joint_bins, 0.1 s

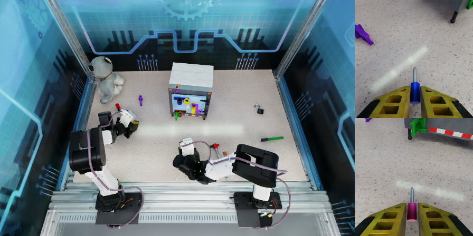R joints 70 105 40 22 48 34, 242 14 47, 86 21 -47, 25 -97 2, 9. L joints 11 100 37 17 44 35, 378 263 45, 61 -58 -54, -68 -73 1, 9. Camera -151 34 984, 51 1 -86, 0 -100 -1

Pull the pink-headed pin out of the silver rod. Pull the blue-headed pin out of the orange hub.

128 128 128 128 128 128 0 127 131 130 130 128 127 0
